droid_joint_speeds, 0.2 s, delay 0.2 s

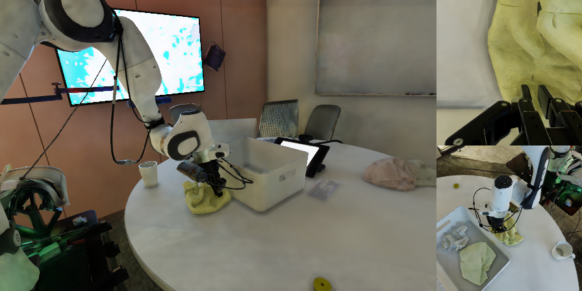R joints 13 37 -3 -122 5 175 0, 613 101 37, 25 2 -97, -9 100 0, 17. Camera 225 -549 473, 50 81 -30, 84 -54 -6

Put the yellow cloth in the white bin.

[0.19, -0.67, -0.20, -0.20, -0.12, -0.44, 0.09, 1.00]
